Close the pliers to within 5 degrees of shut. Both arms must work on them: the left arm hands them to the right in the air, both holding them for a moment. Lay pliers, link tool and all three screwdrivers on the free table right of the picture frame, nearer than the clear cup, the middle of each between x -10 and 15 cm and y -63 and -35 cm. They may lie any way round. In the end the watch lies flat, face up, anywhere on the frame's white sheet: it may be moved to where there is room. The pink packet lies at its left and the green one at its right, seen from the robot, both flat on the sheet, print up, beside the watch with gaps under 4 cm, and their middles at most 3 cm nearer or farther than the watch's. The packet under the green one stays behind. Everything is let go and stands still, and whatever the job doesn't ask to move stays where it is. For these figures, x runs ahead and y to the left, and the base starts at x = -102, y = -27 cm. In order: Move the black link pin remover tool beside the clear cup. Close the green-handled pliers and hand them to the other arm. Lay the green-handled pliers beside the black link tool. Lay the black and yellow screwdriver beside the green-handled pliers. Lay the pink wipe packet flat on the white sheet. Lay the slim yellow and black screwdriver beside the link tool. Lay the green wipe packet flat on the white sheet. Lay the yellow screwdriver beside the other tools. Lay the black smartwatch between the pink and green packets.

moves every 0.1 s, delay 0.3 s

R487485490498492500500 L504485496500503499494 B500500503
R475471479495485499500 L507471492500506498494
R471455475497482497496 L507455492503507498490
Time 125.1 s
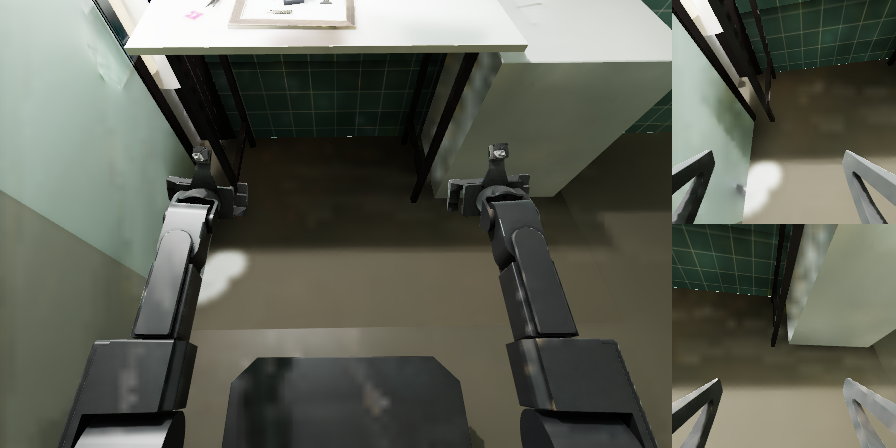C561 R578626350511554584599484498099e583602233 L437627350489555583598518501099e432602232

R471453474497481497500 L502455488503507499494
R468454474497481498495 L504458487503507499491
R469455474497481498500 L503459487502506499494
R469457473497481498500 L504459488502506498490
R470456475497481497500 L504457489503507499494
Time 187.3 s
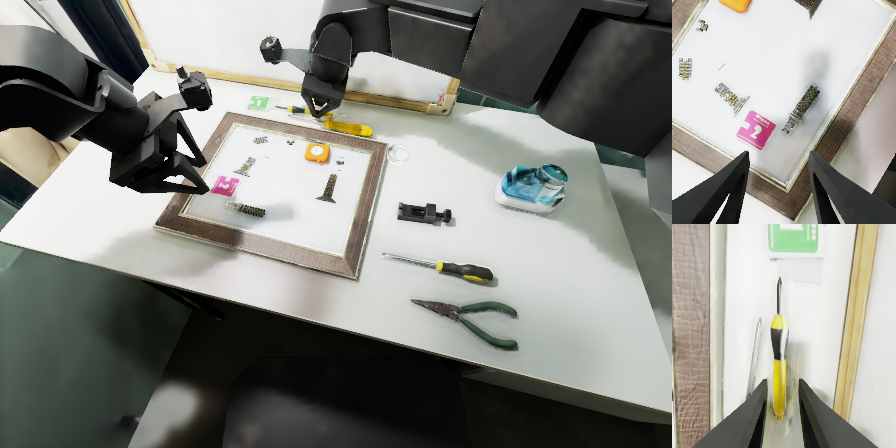C560 R492597367477595519518485597025e565532315 L455582316540591511527500404045e375520266

hold
hold
R500500499500500500475
R500500499500500500475
R500500499500500500489
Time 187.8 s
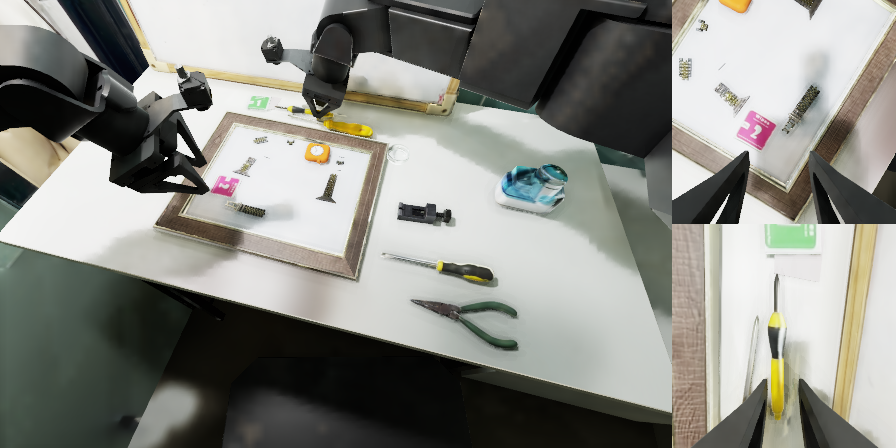C560 R492597367477596519519485597025e565533315 L455582316540591511527500404045e375520266

R500500499500500500492
R500500499500500500492
R500500499500500500492
hold
hold
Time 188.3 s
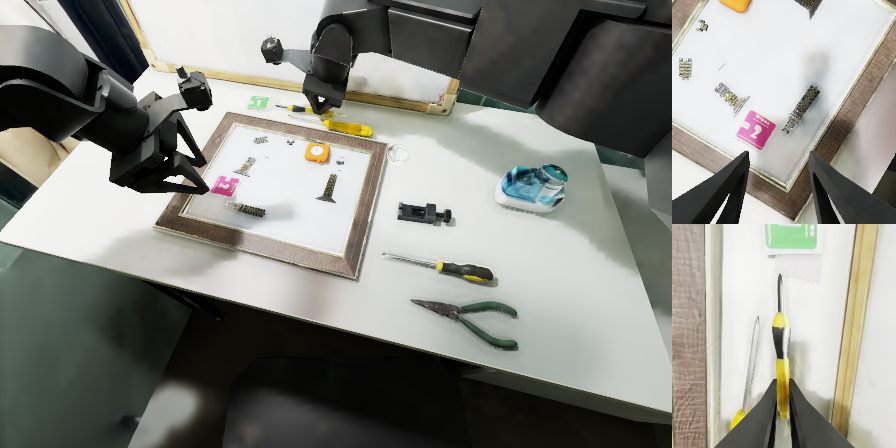C560 R492597367477596519519485597009e565533315 L455582316540591511527500404045e375520266

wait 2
R499495500 L501500508501496499500
R499490499 L502500515501492499500
R499486500 L503501519501491499500
R498481501 L505501521501491499500
R499473502 L506502523501491499500
R500463504 L506501523501491499500
R508460498503501502492 L505502523501491499500
R515465488502501503492 L505502523501491499500
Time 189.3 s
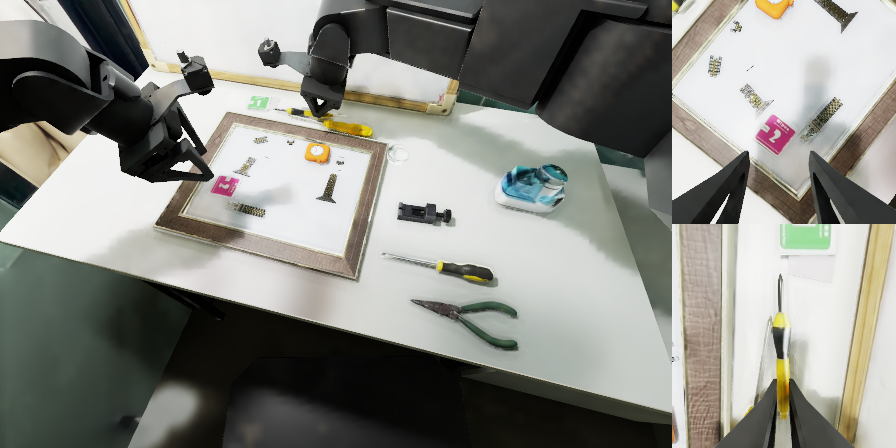C560 R492597364479596516517487598009e566532315 L455582322539590519540501409045e375521268

R520478477 L505502523501491499500
R519484475502500502492 L506501523501491498500
R517488471 L506501523501491498500
R516491468 L506502523501490499500
R518495468 L506502523501490499504
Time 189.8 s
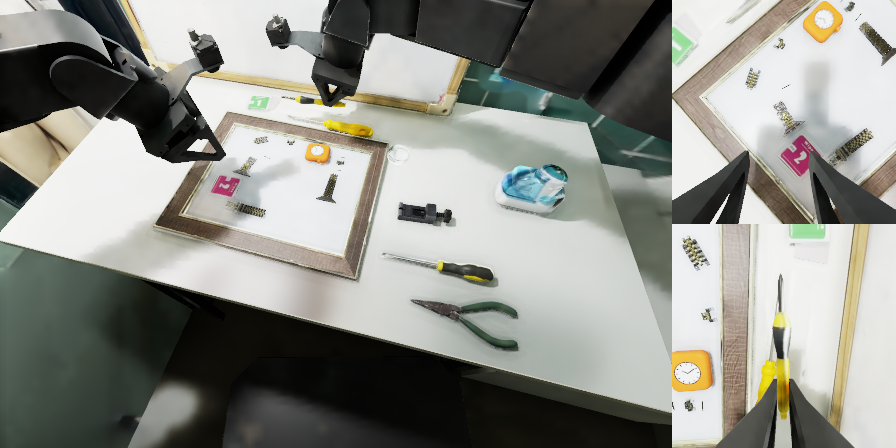C560 R498587359479596518520486597009e576529313 L456582331537589527555503416045e378523272

R519494470e531494489 L506502523501491499500e510512513
R520493471e530490489 L505502523501491499500e510513513
R522495470 L505502523501491498500
R521492472501500500492 L505501524501491499500
R520492471 L505501525501490500500
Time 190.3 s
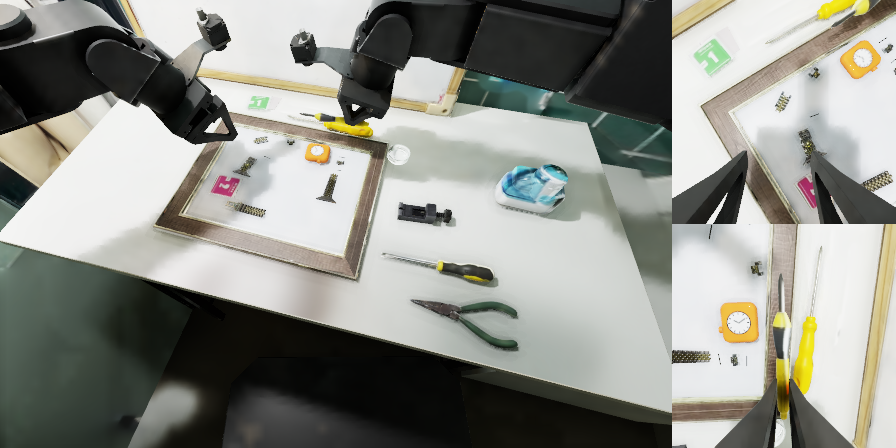C560 R507586344478596518521487597009e591530308 L458582341534588534568502427048e381526277

R521494470 L506502524501490499500
R521497469e526489485 L506501524502491499500
R522499469e525488485 L504502524502491500500
R523498469 L504502524502491500500
R521491473 L506501524501491499505
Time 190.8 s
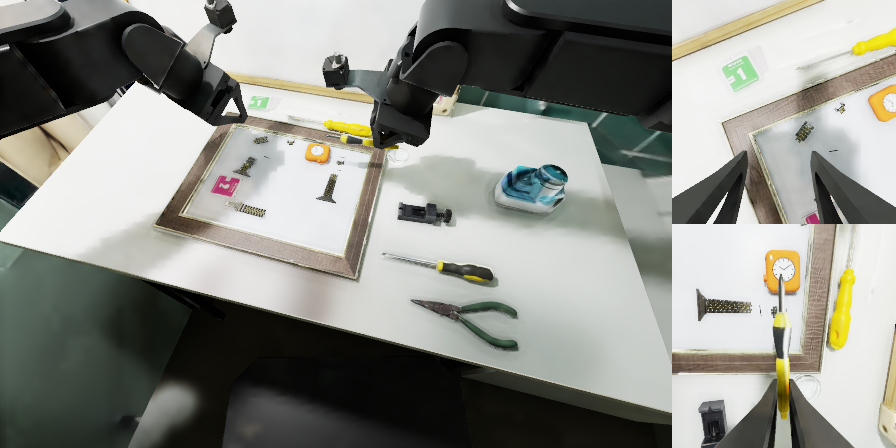C560 R517584331477596519522486597009e604529302 L460583350529587540580501440048e386529282

R521492473502500500492 L505501524502491499505
R520495470 L505502524502492499500
R520497469 L504502523501493500500
R520499467500500500492e521491481 L504503524501492500500
R520500466e520491481 L504502525502491500500e517512513
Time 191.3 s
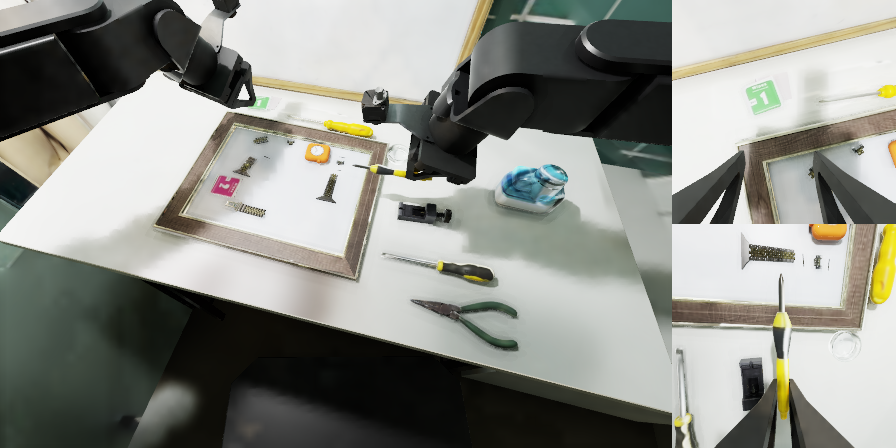C560 R528584317478596519522486597009e615527294 L461583359524585546588501453052e391531288

R518500466 L505503524502491499500e518513513
R514499470 L506506521501490498500
R508500480 L503506514500493500500
R505511488500500501492 L504504511500495500500
R504516497 L502504510501494500500
